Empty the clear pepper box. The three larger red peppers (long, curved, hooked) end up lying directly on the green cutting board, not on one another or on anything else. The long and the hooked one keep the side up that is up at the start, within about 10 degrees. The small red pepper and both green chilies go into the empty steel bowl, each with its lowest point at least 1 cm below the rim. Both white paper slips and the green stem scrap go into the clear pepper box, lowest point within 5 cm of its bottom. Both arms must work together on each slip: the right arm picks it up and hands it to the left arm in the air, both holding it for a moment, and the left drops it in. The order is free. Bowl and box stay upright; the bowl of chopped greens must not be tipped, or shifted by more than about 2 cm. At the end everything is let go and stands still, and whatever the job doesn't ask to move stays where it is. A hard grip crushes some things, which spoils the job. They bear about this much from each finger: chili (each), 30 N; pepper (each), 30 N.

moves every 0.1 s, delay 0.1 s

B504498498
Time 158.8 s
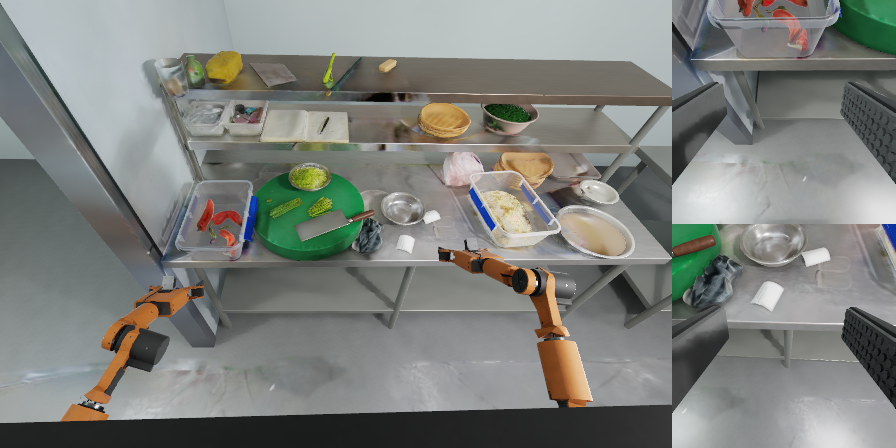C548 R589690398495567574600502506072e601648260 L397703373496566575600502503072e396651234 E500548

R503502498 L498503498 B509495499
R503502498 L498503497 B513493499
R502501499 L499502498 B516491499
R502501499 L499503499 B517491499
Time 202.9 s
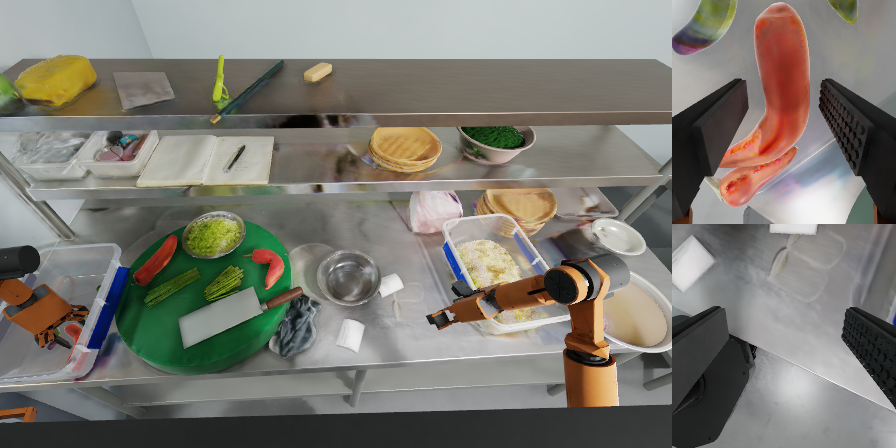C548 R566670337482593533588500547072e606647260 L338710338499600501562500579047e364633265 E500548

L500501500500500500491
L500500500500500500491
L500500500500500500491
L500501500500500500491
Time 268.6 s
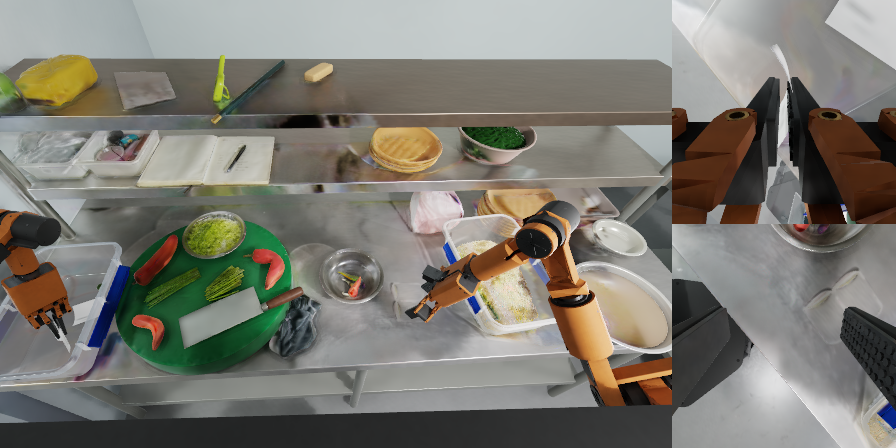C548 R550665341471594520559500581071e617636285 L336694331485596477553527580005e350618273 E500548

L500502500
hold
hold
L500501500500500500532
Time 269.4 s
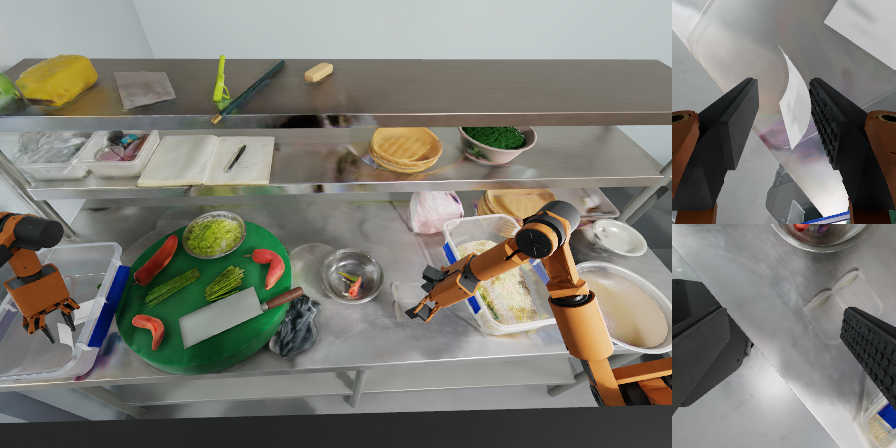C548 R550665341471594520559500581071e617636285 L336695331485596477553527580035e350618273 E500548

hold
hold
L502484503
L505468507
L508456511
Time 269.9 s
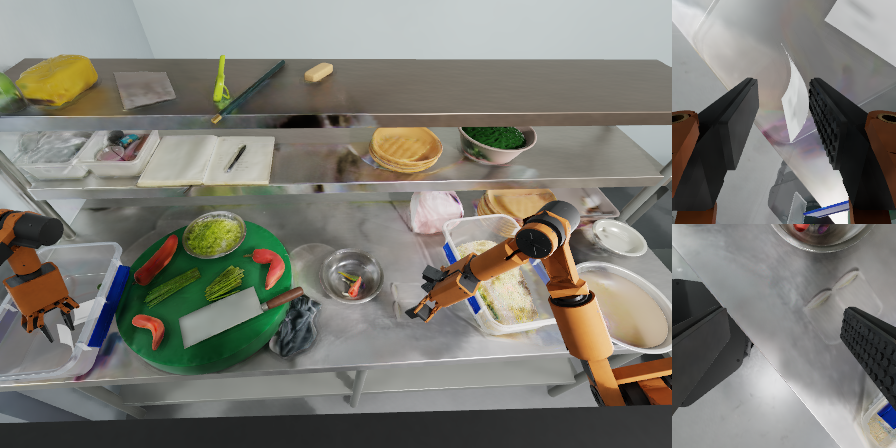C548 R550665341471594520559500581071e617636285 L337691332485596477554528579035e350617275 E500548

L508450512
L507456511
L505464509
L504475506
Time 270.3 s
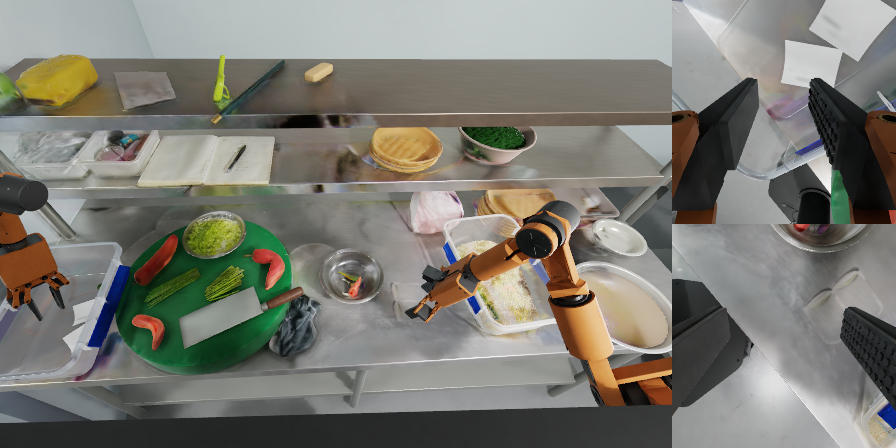C548 R550665341471594520559500581071e617636285 L339673336485596477554527580035e349612281 E500548

L503484503
L501493502
L500498501
hold
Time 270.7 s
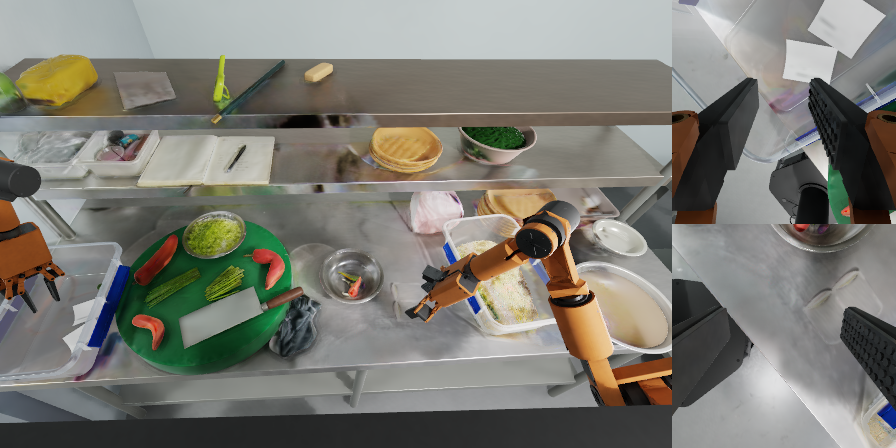C548 R550665341471594520559500581071e617636285 L340667337485596477554527580035e349610283 E500548

hold
hold
hold
hold
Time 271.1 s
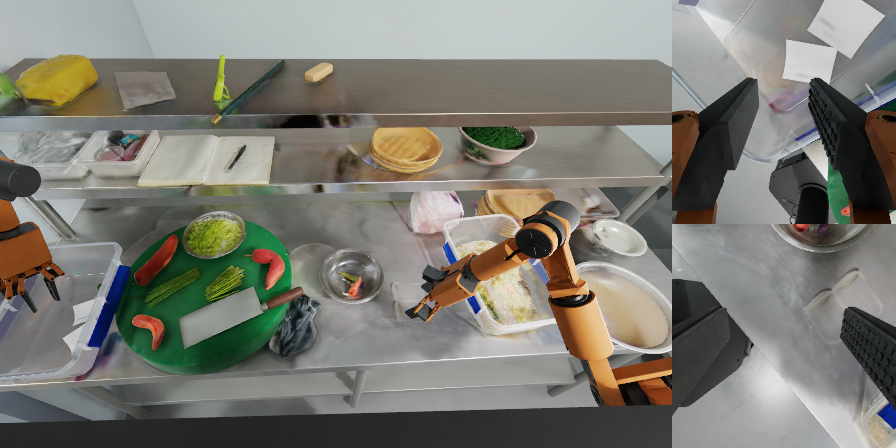C548 R550665341471594520559500581071e617636285 L340667337485596477554527580035e349610283 E500548

hold
hold
hold
hold
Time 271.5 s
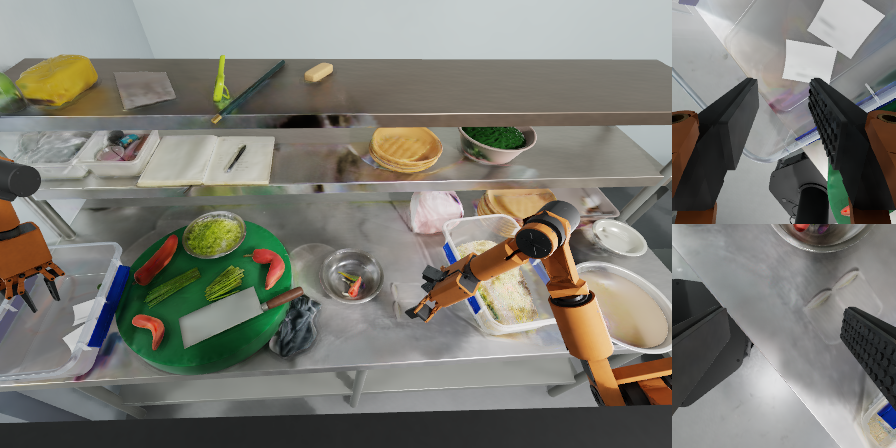C548 R550665341471594520559500581071e617636285 L340667337485596477554527580035e349610283 E500548

hold
hold
hold
hold
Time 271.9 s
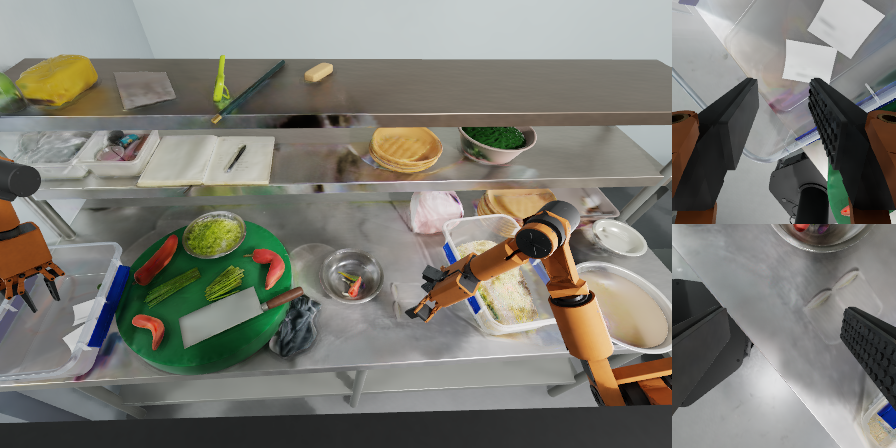C548 R550665341471594520559500581071e617636285 L340667337485596477554527580035e349610283 E500548

done
